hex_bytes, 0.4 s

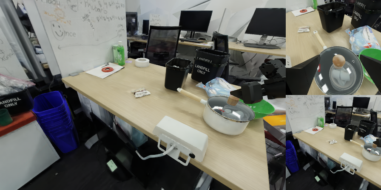R 373 223 388, -27 56 78, 95 0 33, 86. Camera 395, 1 54 84, 100 -2 0

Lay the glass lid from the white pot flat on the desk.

7A78108477F580F801002
